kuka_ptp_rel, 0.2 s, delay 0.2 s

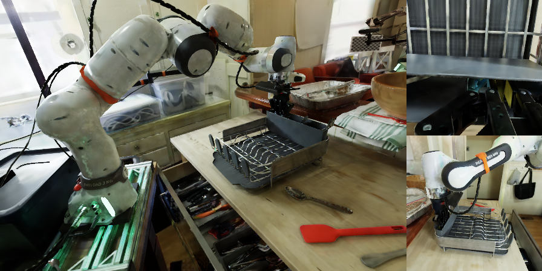R joints 4 56 31 -65 -28 114 15, 699 299 129, -3 0 -100, -33 94 1, 14. Camera 293 -541 503, 4 90 -43, 99 -10 -12

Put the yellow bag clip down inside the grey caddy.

PTP_REL {A1 0.22, A2 0.05, A3 -0.15, A4 0.14, A5 -0.22, A6 -0.18, A7 0.10}
GRIP(23.8)
